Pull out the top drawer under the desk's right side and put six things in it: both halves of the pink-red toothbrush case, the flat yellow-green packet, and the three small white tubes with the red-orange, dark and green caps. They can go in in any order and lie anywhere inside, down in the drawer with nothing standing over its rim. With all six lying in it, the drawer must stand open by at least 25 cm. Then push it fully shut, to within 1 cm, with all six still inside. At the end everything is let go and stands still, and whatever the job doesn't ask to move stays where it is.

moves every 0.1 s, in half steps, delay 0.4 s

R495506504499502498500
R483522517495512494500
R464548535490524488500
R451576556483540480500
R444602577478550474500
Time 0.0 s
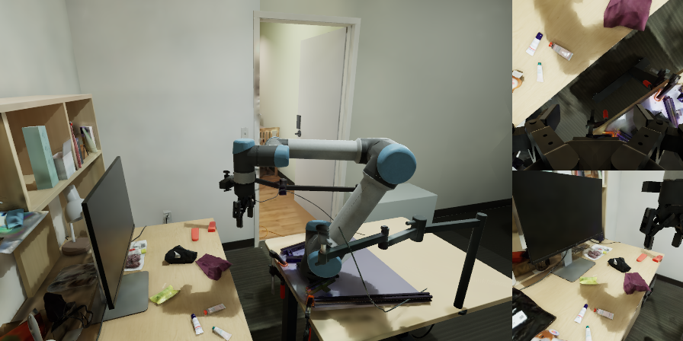C517 R492624491501600498540502592085

R444622598472562469500
R451638613468570467500
R463646624462578467500
R479652632460582468500
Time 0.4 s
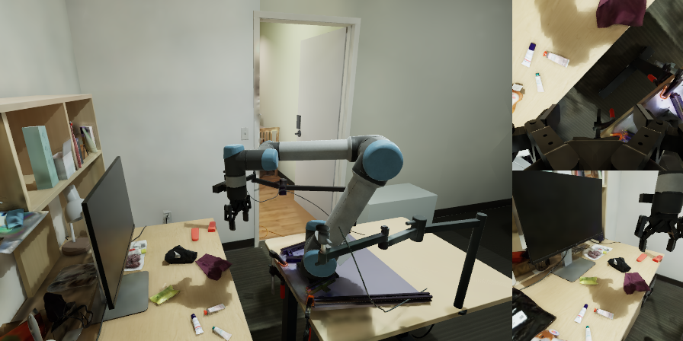C517 R484635500510599488558504581085

R495652632456584469500
R511648626456584472500
R525640615453584474500
R534626601455580477500
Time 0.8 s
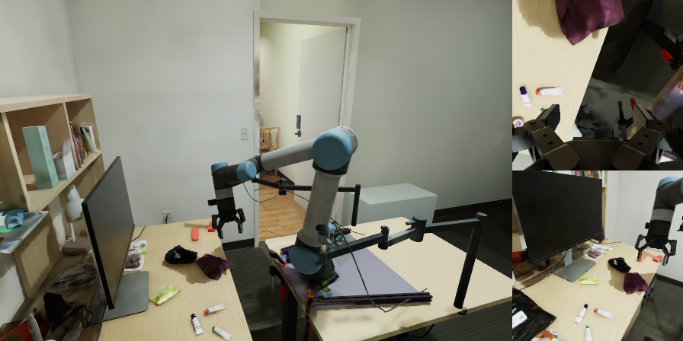C517 R476660522517590460589503545085

R539612585456574482500
R539594569462566485500
R536576550467554488500
R528556534475540492500
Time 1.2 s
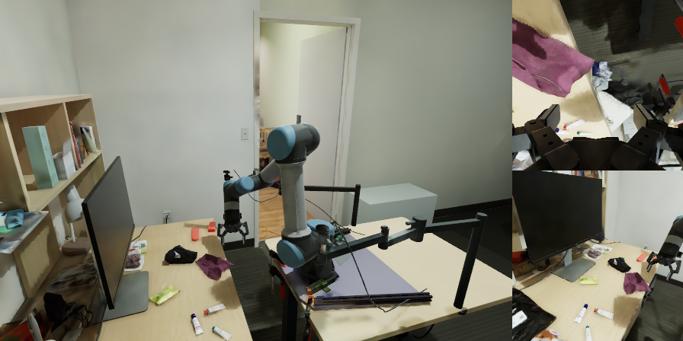C517 R479685544502573432600493495085

R518534516485524494500
R509516505492512496500
R505504496
R503502495
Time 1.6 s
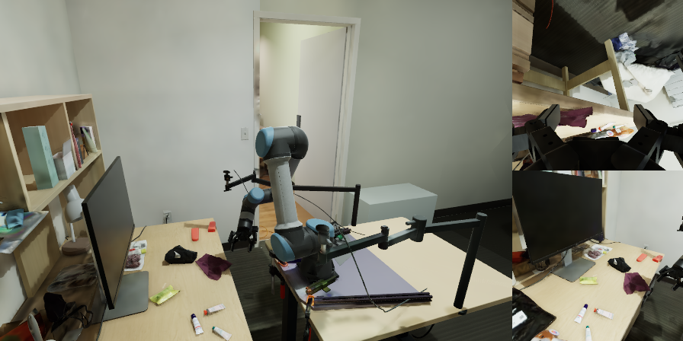C517 R485699555480559422591482463085

R501500494
R502500496
R502500496
hold
